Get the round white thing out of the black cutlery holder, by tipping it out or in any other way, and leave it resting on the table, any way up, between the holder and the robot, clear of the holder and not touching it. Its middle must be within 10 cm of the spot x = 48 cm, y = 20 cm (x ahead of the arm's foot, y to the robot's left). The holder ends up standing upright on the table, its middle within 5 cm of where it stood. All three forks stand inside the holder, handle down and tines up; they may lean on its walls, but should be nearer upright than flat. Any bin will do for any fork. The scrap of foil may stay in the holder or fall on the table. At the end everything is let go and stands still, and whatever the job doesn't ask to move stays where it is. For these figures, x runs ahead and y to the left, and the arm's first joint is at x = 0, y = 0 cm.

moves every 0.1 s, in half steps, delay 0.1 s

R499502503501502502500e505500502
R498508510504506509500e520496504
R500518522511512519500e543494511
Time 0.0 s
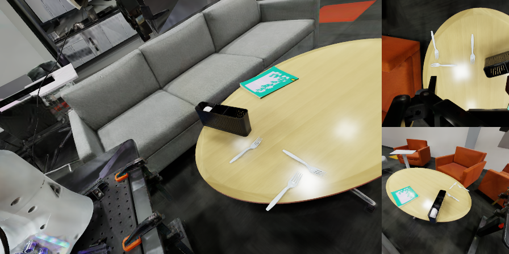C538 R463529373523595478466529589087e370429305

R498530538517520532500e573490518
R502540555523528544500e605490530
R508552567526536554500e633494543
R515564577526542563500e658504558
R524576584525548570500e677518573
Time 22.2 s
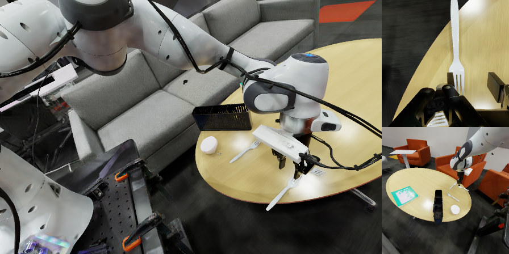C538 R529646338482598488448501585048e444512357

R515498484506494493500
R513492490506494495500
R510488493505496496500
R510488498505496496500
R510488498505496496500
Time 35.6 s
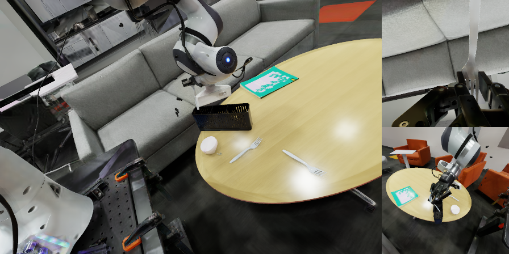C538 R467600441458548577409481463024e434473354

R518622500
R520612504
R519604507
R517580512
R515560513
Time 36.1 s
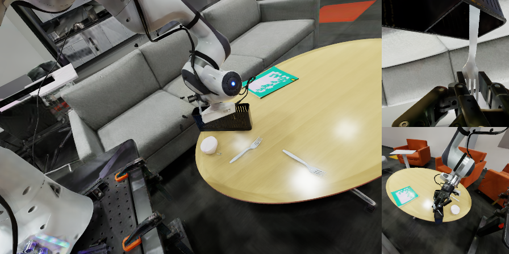C538 R468617438459549577409481463024e438483357

R514538515506500499490
R512524516506500499490
R511516515506500499524
R509514514506500499524
R508516512506500499524
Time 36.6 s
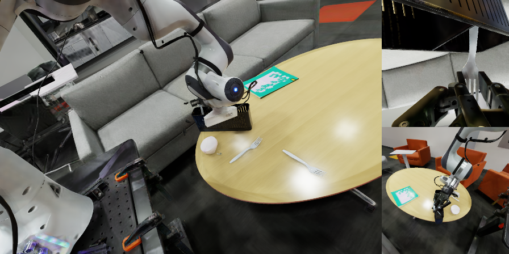C538 R468620439459549577409481463031e439488358

R507516510505500502517
R506516508504500500509
R505512506
R502508504
hold
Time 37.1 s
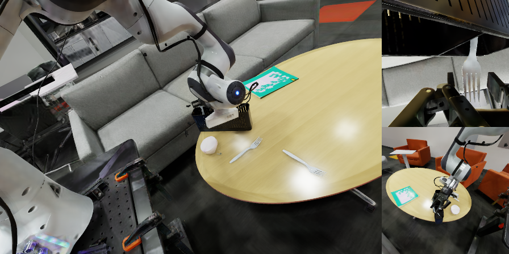C538 R469622440459547578409482463048e441490357

R498496501
R498494501
R497494499
R496496497
R511460481
R528422465
R545424441491498495500
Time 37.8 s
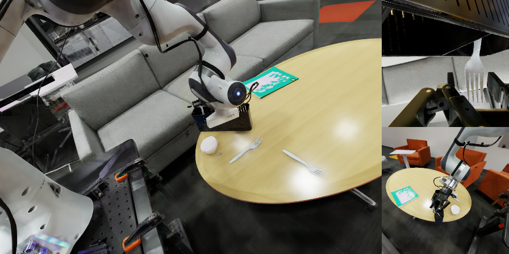C538 R471620440459546579409483463048e441490357

R556438418486496493500
R553458406479496492500
R547484404477496493500
R544502406475496494500
R543512409474496492500
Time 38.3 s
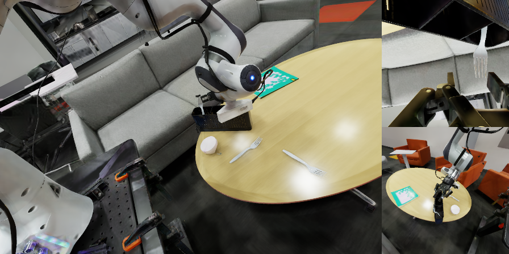C538 R485615426462556574408488462048e442483353

R527510432478496495500
R533512434478498495500
R538516431476498491500
R550520423473498491500e495498504
R558524417472498489500
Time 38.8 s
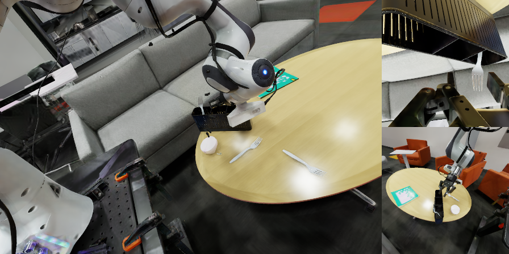C538 R491617415464563568408489461048e443483352

R562528415472496487500
R563532419470496488500
R564538421470496488500
R565540423470496488500
R567542422472496487500
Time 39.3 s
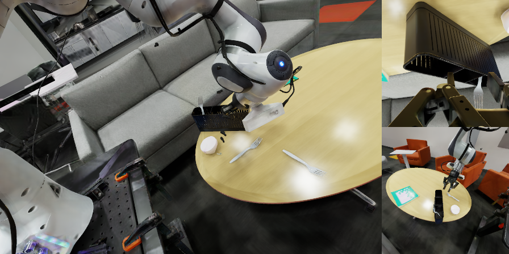C538 R502621400468573560409492460048e444484351

R549532445476498491500
R551532445478498491500
R556532440475498490500
R565536427474498488500
R553528444479498492500
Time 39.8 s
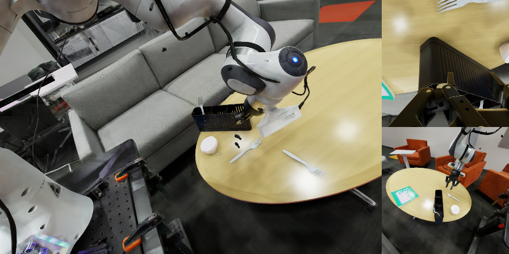C538 R511626389472581551409494459048e446488351

R555528443479498492500
R559530439478498491500
R568532428477498489500
R573534421476500487500
R576536417476500487500
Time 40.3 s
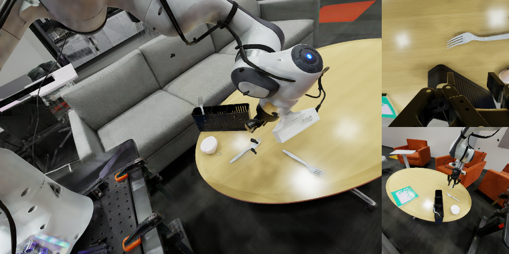C538 R519631378476587543410496458048e448493350

R577536419476498487500
R577536419476498487500
R578536421476498487500
R578538421476498487500
R578538423477498489500
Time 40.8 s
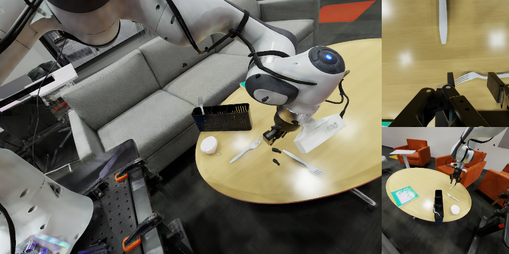C538 R530637364482593533410498456048e451500347

R578536423477498489500
R576534426477498489500
R563526446482500491500
R555524454482500491500
R550520461485500492500
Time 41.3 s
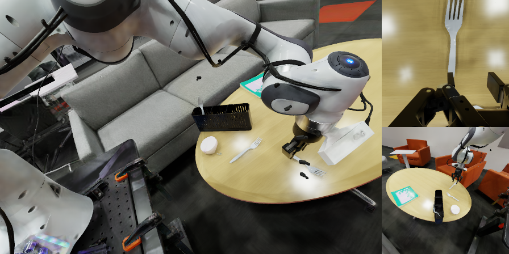C538 R540642351486596525411499454048e454508344

R547516464485502492500
R544514468486502493500
R539510470486502493500
R536508474488502494500
R531506481489502496500
